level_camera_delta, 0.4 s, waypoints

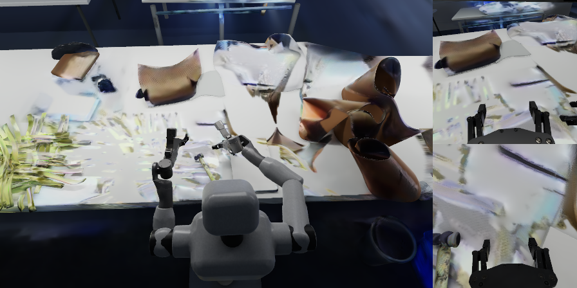R 3 1215 802, -33 78 53, 85 1 53, 65. L -207 1036 744, 12 29 95, 99 0 -12, 72. Camera 1282, -1 83 55, 100 1 0

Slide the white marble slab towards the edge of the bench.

R545507545503500501504
